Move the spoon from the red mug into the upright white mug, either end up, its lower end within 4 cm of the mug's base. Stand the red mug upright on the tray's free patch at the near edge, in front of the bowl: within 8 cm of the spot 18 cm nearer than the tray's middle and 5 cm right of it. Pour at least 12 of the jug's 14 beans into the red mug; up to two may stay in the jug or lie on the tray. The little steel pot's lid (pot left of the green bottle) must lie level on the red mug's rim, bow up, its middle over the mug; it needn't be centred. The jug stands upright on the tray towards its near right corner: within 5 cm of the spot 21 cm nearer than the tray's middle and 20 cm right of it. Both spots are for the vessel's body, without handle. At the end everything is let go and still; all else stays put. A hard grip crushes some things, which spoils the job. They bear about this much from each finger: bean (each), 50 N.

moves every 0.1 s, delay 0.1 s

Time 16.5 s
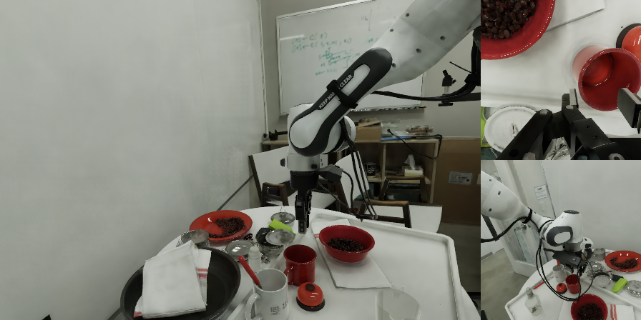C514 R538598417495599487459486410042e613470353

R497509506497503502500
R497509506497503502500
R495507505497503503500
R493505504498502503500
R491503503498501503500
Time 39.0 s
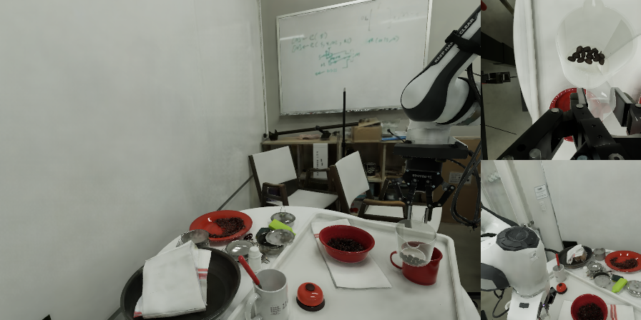C514 R605584396480595475422500563027e650443330

R535482532507507493490
R528484526505506494490
R529484528506507494490
R531484531508508492490
R534484534509508491490
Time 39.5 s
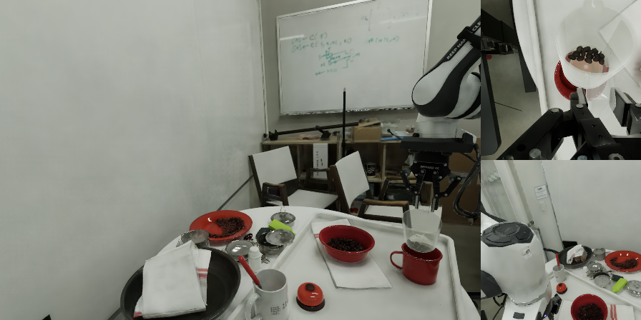C514 R615582405485597483426500567027e654442329

R528485527507507493490
R526488523509508491490
R525491520511508488490
R522493517511508488490
R520496511511508488490
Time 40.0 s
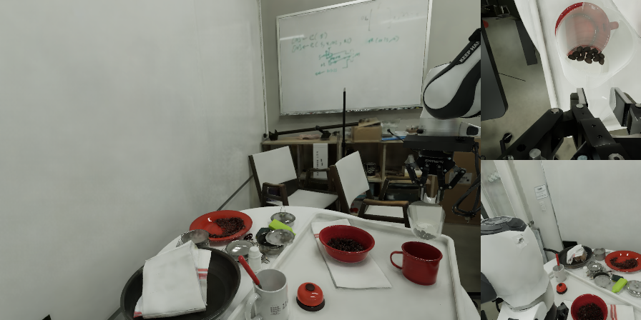C514 R625580413494600494430500571027e656442328

R517496509511508489490
R515496507511507489490
R512495506509507491490
R512495506508506492490
R512494507509506493490
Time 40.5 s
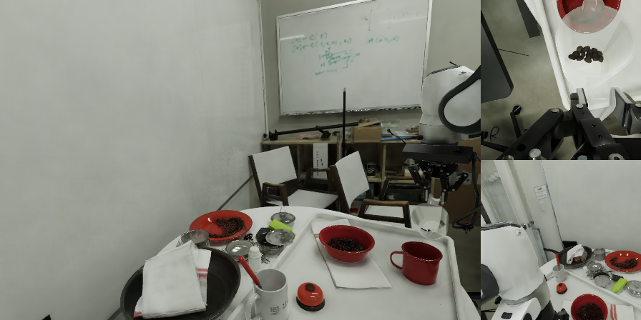C514 R630582415509599506435502576027e656442328

R513495508509506492490
R513495507509506493490
R510494506506505495490
R507493506505504497490
R506492506503504498490
